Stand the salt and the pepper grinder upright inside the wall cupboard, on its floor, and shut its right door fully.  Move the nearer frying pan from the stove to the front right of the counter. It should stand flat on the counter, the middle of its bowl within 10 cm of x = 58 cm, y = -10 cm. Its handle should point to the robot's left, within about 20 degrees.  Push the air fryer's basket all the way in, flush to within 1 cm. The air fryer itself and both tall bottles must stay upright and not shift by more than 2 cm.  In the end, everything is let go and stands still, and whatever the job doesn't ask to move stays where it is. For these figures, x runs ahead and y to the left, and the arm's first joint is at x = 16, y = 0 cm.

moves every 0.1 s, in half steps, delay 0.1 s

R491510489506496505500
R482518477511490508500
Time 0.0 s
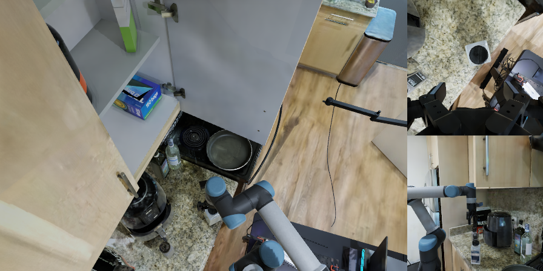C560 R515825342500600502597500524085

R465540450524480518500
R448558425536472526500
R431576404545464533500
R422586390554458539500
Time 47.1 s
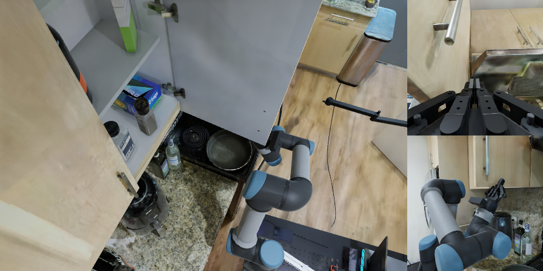C560 R549748414447418523538501592002

hold
hold
hold
hold
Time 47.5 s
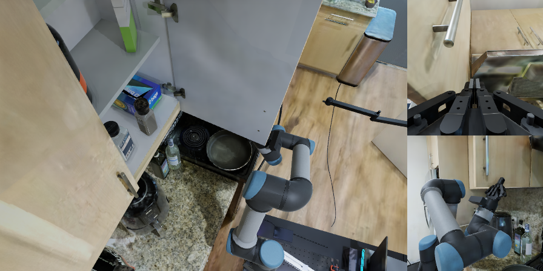C560 R549747414447418522538501592002

hold
R496502495
R494500488
R486500475
R478498462
R475498455
R475500450
R473500449
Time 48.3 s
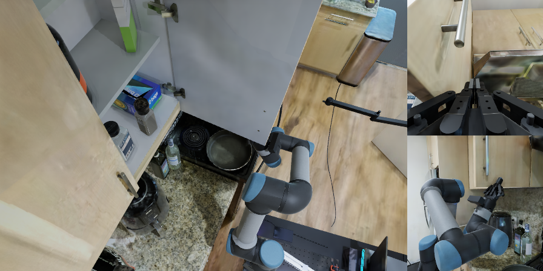C560 R547747410447418523538501592002

R474500447
R467500439
R461502430
R449502414500500497499
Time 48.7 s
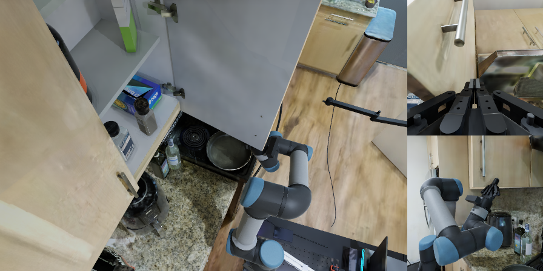C560 R544747404447418523538501592002

R439502397501502496499
R420502381499502492499
R404502370498502489499
R388502368495502487499
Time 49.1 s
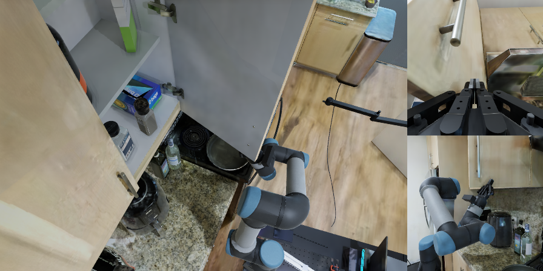C560 R536747391446419523539500592002

R375504369494502484499
R362504376491500481499
R354504385491500479499
R344506398489500475499
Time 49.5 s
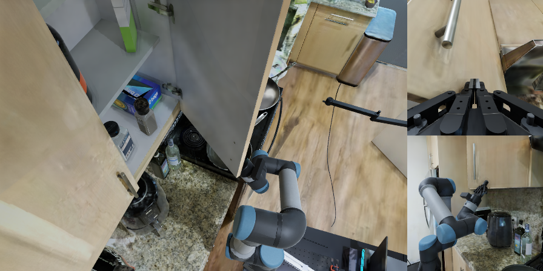C560 R521747376441424526540500592002

R337506408487500471499
R330506422486500465499
R325508431485500462499
R322508446483500458499
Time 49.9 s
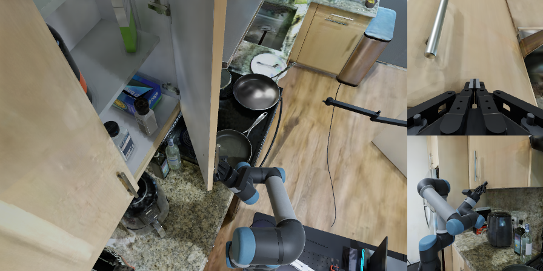C560 R502747367432433530541500591002

R321510458482500457499
R331510472483500458499
R341512482483498458499
R358510492485498462499
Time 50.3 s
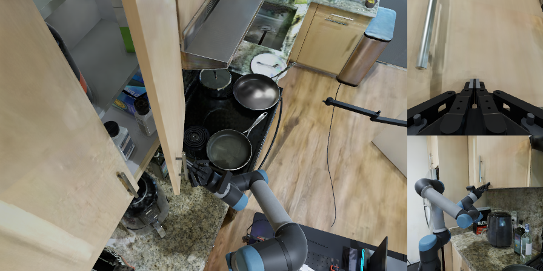C560 R484747363424445535541501591002

R372510499487498463499
R390508505486498468499
R401508508488500469499
R421506507490500476499
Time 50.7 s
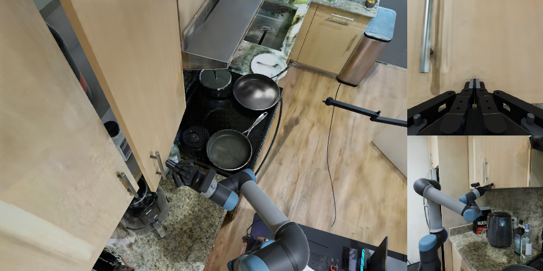C560 R469748363416460537541500591002

R438506507491500481499
R458506504495500487499
R474506501497498493499
R484504501
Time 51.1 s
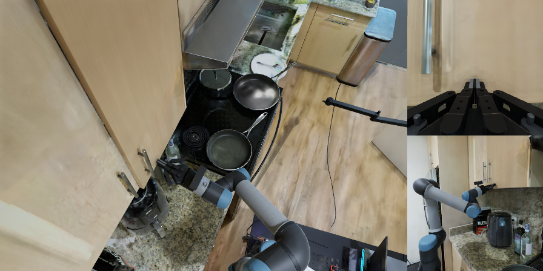C560 R461748364414468539541500591002

R491504499
R494504498
R496504499
R496504499
R496502499
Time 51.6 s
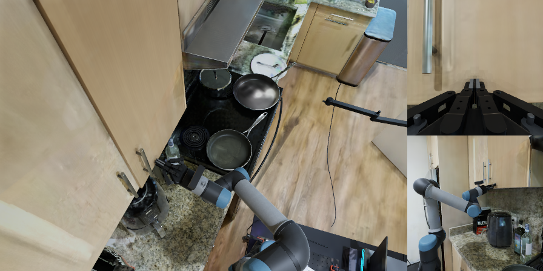C560 R460748364413469538540500592002

R498502499
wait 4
R500500500
R499500502
R496500502
R495500504
R495500504
R495500504
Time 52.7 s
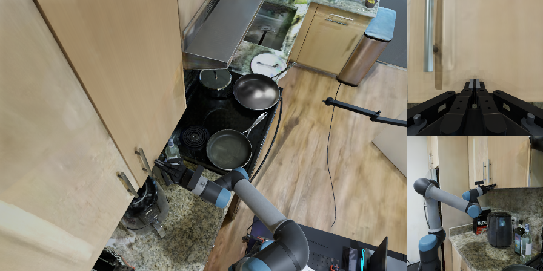C560 R459749364413469538540500592002

R493498503
R492498504
R492498504
R492498504
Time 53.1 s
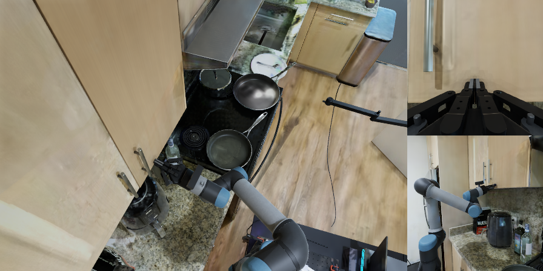C560 R458749364413469538540500592002

R494500505
R500500500
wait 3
R515504493500500500540
R531510488500500500540
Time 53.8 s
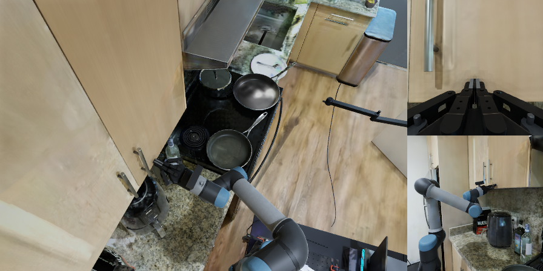C560 R458749364413469538540500592002

R572528478498502496540
R611544469495502494540
R640570494485508480531
R655592520476512465516
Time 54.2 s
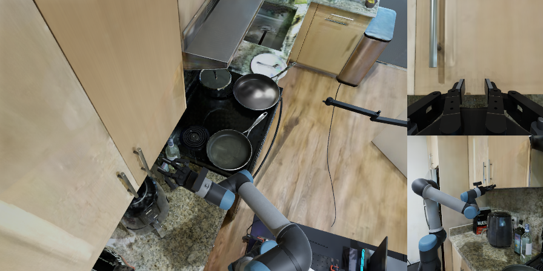C560 R467752362412471539541500591041

R643604558468518452506
R629610585462520443506
R612610601459522441500
R602606608457522440500
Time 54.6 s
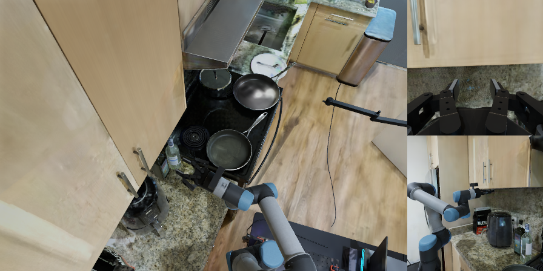C560 R484764370412496548548502588047

R601610617458520438500
R602614625458518435500
R609620633461510435500
R613622638465502436500
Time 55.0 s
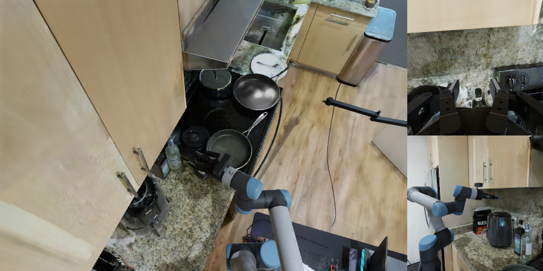C560 R494776383419523553556504583047

R618624641472490440500
R619626642476480444500
R621626646480470449500
R621626646485462452500
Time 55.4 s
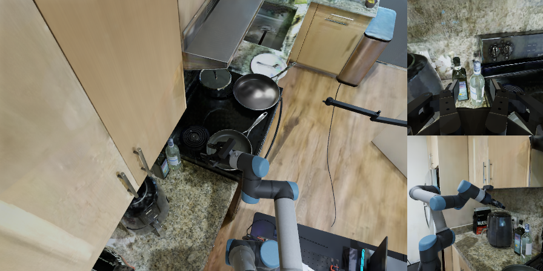C560 R509793402428553546553499585047

R623626647489454457500
R623626647491448461500
R623626647493442465500
R623626647495436469500
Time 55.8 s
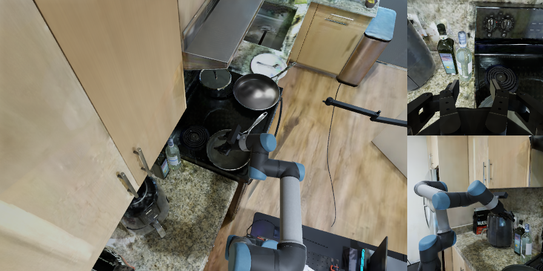C560 R522806418432566531538495592047

R623626647497430473500
R624626646498426476500
R624626646499422477500
R624628646500420480500
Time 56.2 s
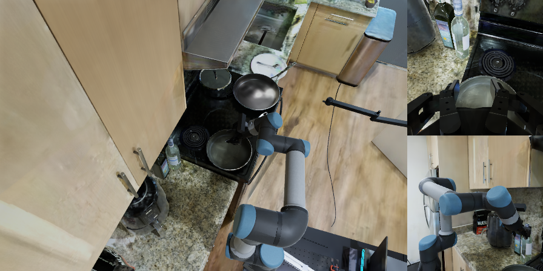C560 R538823438435576508506494600047

R624628646500418480500
R627628645500416483500
R627628645500414483500
R627630645499414484500
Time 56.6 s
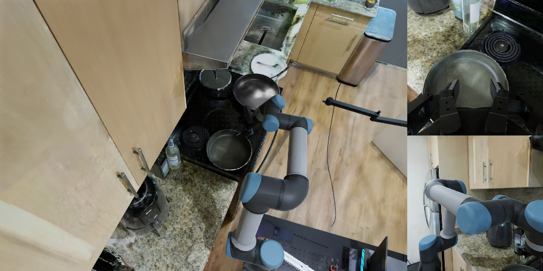C560 R553838456443581487471494596047

R623626640499416484500
R618622637499420484500
R597602612499434487500
R577582588498446489500
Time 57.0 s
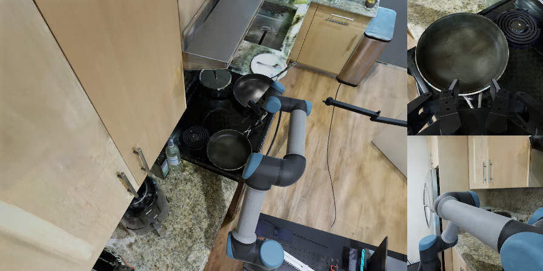C560 R568852473456584470440498580047

R551556556499464492500
R530536534498478496500
R516522516500490497500
R507512507
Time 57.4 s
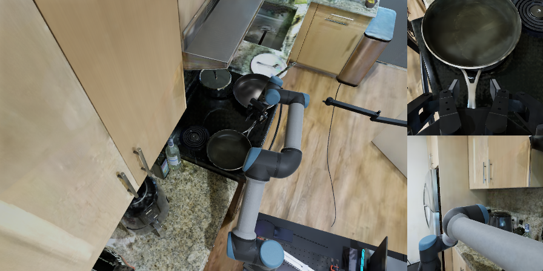C560 R573858480464586463429500570047

R503508502
R502506501
R500504503
hold
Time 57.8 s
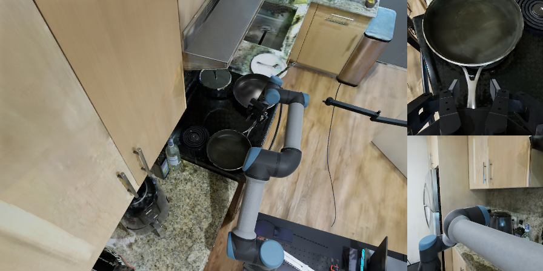C560 R574859480464586463429500570047

hold
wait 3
R503514500496500505500
R506528499493500507500
R511558498488502513500
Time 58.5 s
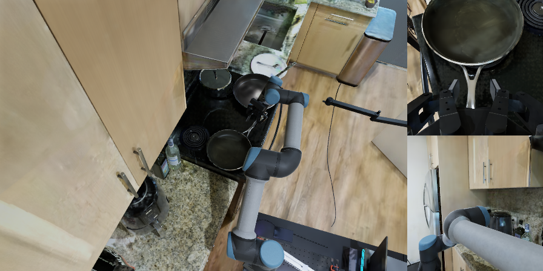C560 R574860480463585463429500570047

R515584496482504519500
R513592495483504517500
R510592493484504516500
R506578492489502512500
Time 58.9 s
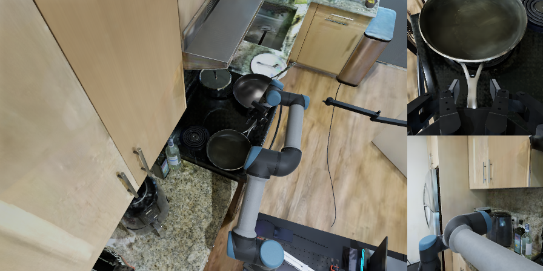C560 R575870480458580458429500571047

R501566491491502509500
R500546493494500505500
R500530493
R501518496
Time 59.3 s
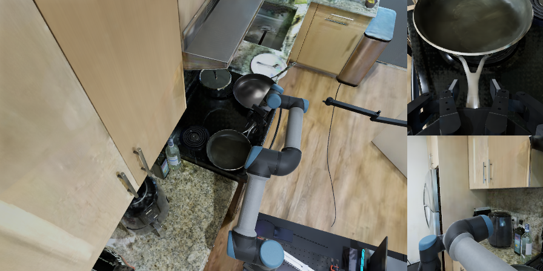C560 R575876479455577455430500571047

R502510497
R502506497
R502504497
R502502497
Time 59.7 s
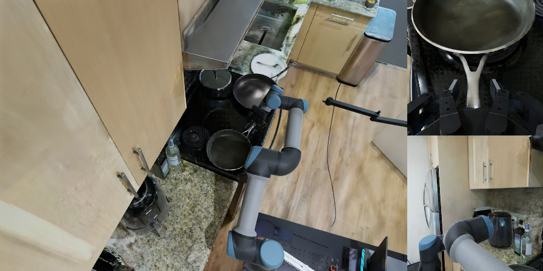C560 R575878479455577455429500571047

R502502497
hold
hold
hold
hold
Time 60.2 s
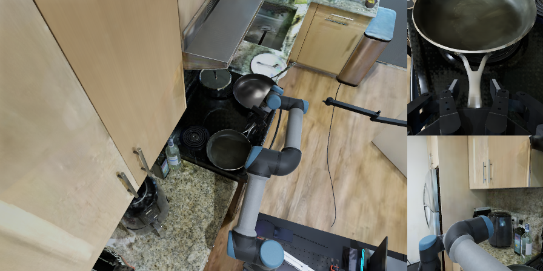C560 R575878479455577454430500571047

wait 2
R499496502502500501460
R499496502502500501460
R500496503502500501460
R500496503
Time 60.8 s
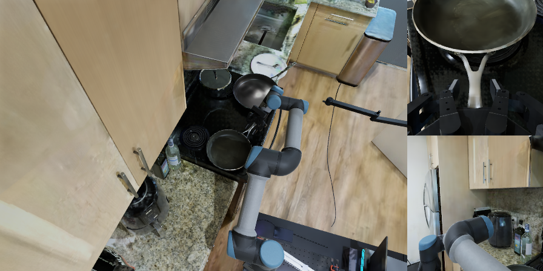C560 R575878479454576455430500571033

R502496501501500498468
R502496501501500498483
R502494501501500498483
R502494501501500498484
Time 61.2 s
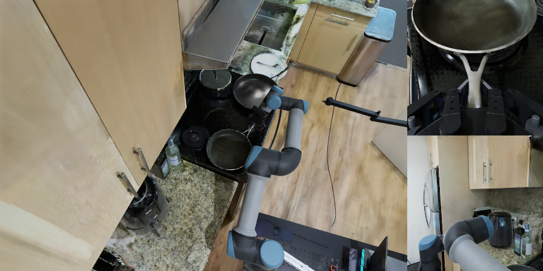C560 R575878479454577455430500571016

R498484499
R495474494
R486442485
R478414476
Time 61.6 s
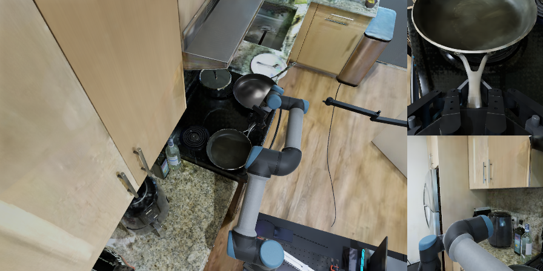C560 R575876479455577455430500571016

R470390456499512502490
R464372440499522502490
R468384421498540503490
R475398408498554503490
